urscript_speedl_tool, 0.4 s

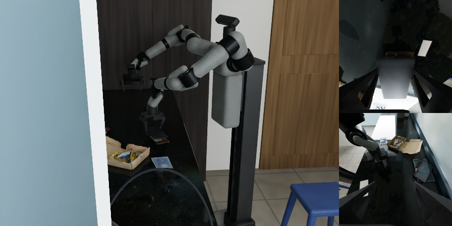R -210 620 2085, 8 57 -82, -100 1 -9, 90. L -92 788 1912, -2 100 0, 89 2 45, 76. Camera 827, 0 34 94, 100 0 0

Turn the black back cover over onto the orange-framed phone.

speedl(in_tool([0.000, 0.000, 0.000, 0.00, 0.00, 0.00]), a=5) # right
rq_move(0) # right
speedl(in_tool([0.005, -0.003, 0.029, 0.00, -0.01, 0.00]), a=5) # left
rq_move(53) # left
